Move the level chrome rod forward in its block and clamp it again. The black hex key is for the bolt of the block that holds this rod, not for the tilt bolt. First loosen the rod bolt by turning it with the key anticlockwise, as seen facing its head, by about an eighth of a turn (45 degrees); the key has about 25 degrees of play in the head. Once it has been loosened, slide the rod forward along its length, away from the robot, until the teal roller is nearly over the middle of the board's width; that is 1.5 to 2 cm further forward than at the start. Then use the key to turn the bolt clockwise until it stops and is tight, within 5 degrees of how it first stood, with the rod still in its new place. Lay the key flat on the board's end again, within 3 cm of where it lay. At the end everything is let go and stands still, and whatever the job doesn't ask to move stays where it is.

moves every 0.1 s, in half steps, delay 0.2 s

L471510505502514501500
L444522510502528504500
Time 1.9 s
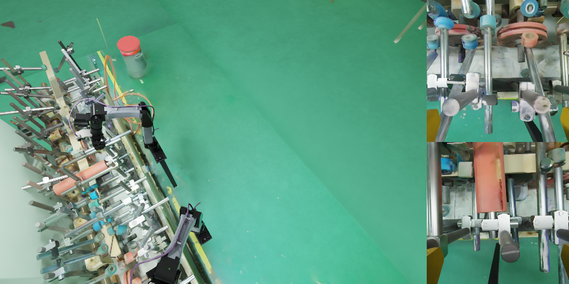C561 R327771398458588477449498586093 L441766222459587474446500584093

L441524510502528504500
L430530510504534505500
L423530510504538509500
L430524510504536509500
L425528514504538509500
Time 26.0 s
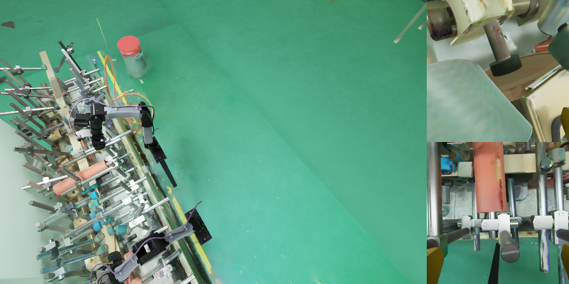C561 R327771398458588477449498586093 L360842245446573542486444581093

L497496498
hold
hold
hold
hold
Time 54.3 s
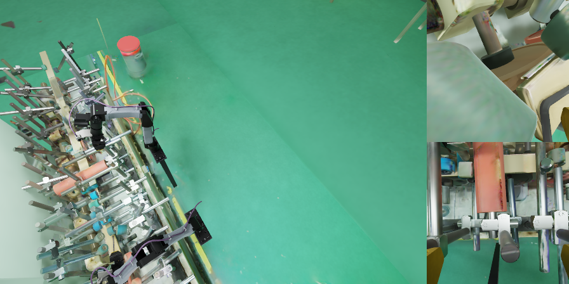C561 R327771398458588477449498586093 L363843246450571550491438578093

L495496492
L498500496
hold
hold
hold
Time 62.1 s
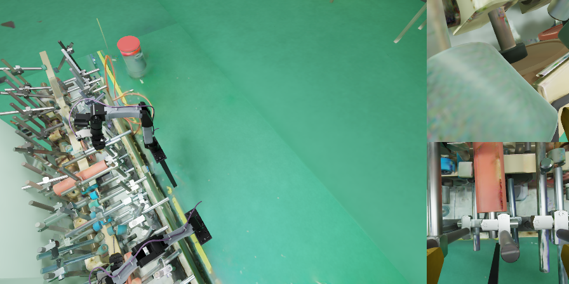C561 R327771398458588477449498586093 L364843243454577545487445582093

L494484510505504503500
L493484512505504503500
L491484514505504503500
L490486515507502504500
L489486517507502504500
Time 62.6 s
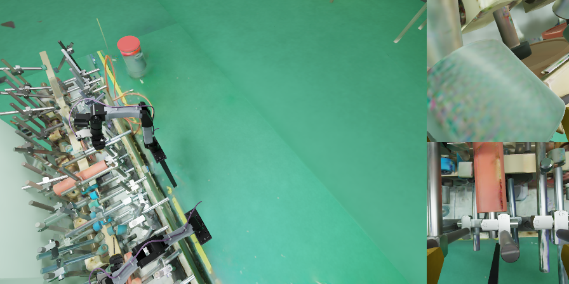C561 R327771398458588477449498586093 L364842241455578543487446583093

L490488515507502504500
L490488515506502506500
L493490512504502505500
L495494508
L497496505
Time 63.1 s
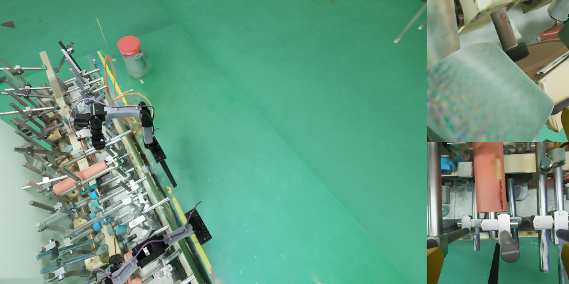C561 R327771398458588477449498586093 L364841242454577545488445582093

L497496505
L498498503
hold
hold
hold
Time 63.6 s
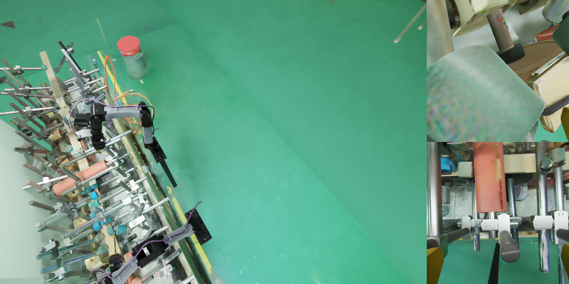C561 R327771398458588477449498586093 L364841242454576546488444582093

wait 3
L497500498502498504500
L494502499502498508500
L490502496504498512500
L485500493504498517500
L482494491503500521500
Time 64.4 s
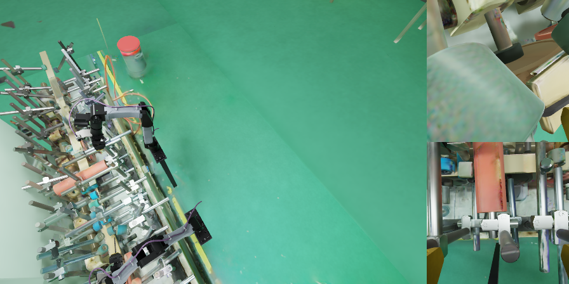C561 R327771398458588477449498586093 L364842244453575547489442581093

L482496496502502523500
L482494498503504525500
L483494497502506527500
L484492495501506529500
L484490495501506529500
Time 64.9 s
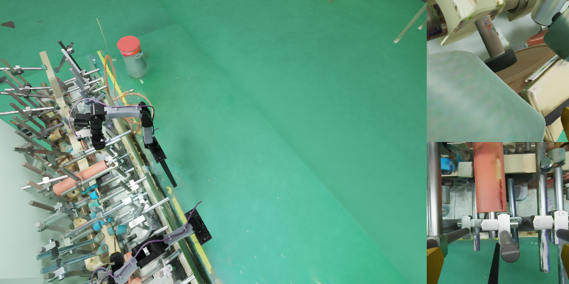C561 R327771398458588477449498586093 L361843246447568551497438579093

L485490493500506531500
L485490493500506531500
L485488493500506531500
L486490496500506531500
L485492498500504531500
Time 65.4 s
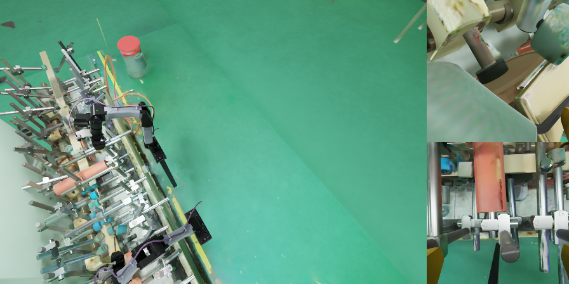C561 R327771398458588477449498586093 L360843247440558555507436576093

L486492500501504532500
L487492499502502530500
L500500500500500500500
L500500500500500500500
hold
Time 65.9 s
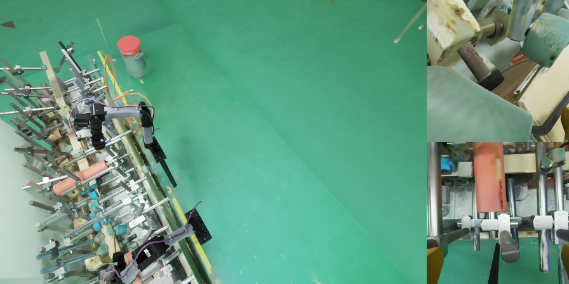C561 R327771398458588477449498586093 L359843247433548556517436575093

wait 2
L498498499501500503500
L498496499503500507500
L498494499504500509500
L496494500506500513500
L496494500507498516500
L494494499505498518500
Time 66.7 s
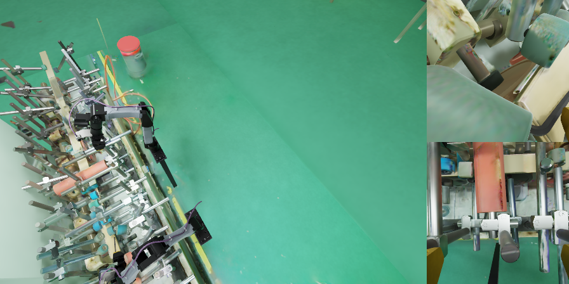C561 R327771398458588477449498586093 L359843247432547557518436574093

L494496499505496518500
L500500500500500500500
L500500500500500500500
hold
hold
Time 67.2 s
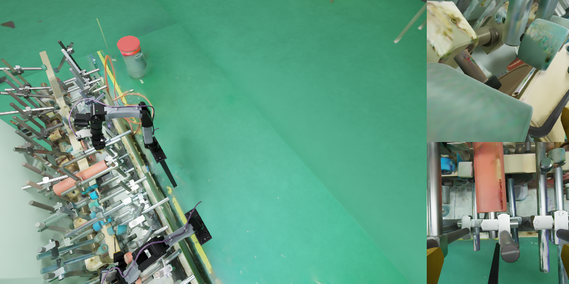C561 R327771398458588477449498586093 L359843247429542557520435573093

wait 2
L497500498
L495502497497498501500
L495502497
L496504495
L496506495500496500500
L496506495
L496508495
L496508495
L496508495
L496508495
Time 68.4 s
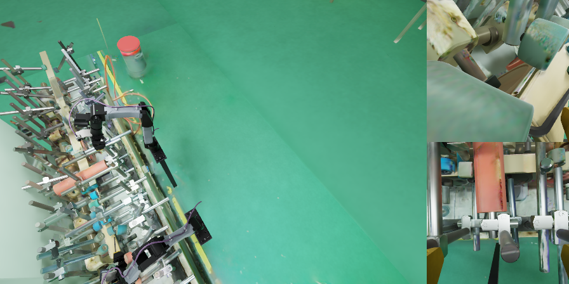C561 R327771398458588477449498586093 L358843247429542557520434573093

L496508495
L498510496
L498510499
L502510501
L503510502
